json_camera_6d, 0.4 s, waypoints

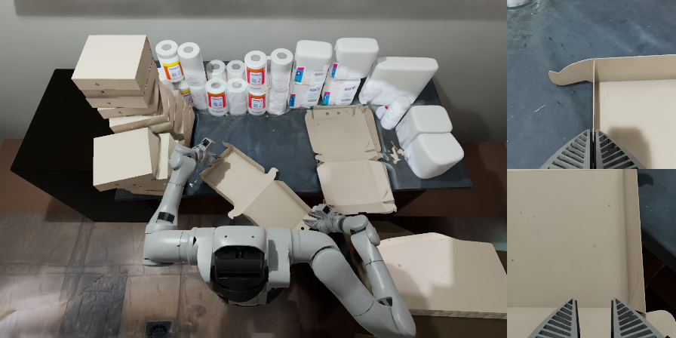R 259 234 1369, -44 4 90, 65 -67 36, 34. L -186 -60 1514, 37 -1 93, 76 58 -30, 2. Camera 1370, 0 -46 -89
{"right": {"position": [0.259, 0.234, 1.369], "rotation": [-0.617, -0.740, -0.268, 0.651, -0.671, 0.355], "gripper": 0.034}, "left": {"position": [-0.186, -0.060, 1.514], "rotation": [0.539, -0.812, -0.225, 0.756, 0.584, -0.295], "gripper": 0.002}}

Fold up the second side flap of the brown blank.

{"right": {"position": [0.277, 0.184, 1.388], "rotation": [-0.468, -0.722, -0.510, 0.658, -0.670, 0.345], "gripper": 0.044}, "left": {"position": [-0.186, -0.060, 1.514], "rotation": [0.539, -0.812, -0.224, 0.757, 0.584, -0.294], "gripper": 0.000}}
